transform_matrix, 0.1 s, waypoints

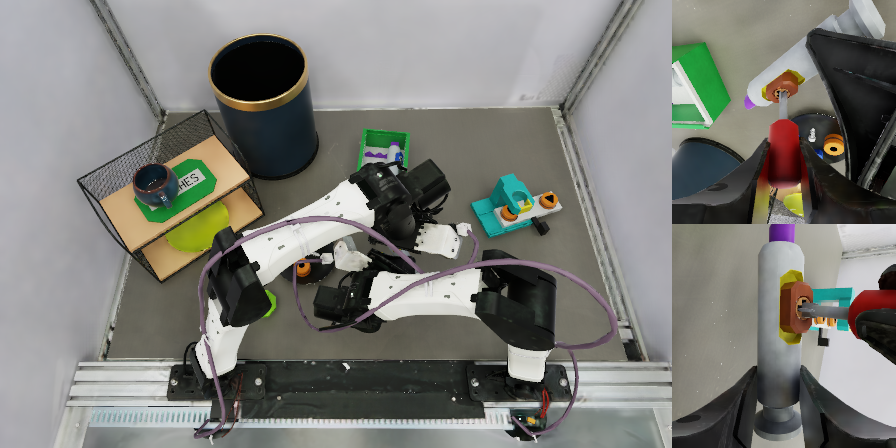R 218 -80 117, 87 -29 -39, 23 -46 86, 32. L 249 -46 188, 18 -25 -95, -91 31 -25, 22. Camera -157 31 965, 48 3 -87, 1 -100 -3
right matrix: 0.432 0.230 0.872 0.218 0.839 -0.458 -0.294 -0.080 0.332 0.858 -0.391 0.117; gripper: 0.032
left matrix: -0.362 -0.915 0.178 0.249 -0.916 0.314 -0.249 -0.046 0.172 -0.254 -0.952 0.188; gripper: 0.022

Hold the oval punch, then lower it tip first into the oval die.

right matrix: 0.430 0.226 0.874 0.218 0.840 -0.454 -0.296 -0.080 0.330 0.862 -0.385 0.118; gripper: 0.000
left matrix: -0.365 -0.915 0.175 0.249 -0.914 0.316 -0.252 -0.046 0.176 -0.252 -0.952 0.186; gripper: 0.000
